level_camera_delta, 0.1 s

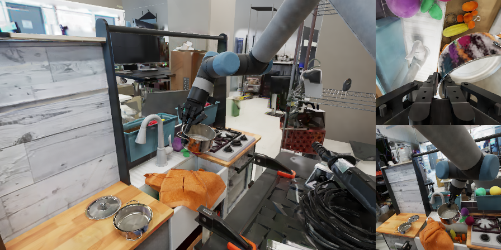R -10 285 760, -38 87 -31, 83 18 -52, 7. Camera 550, 0 34 94, 100 0 0

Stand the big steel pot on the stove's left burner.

R500495501500500500493
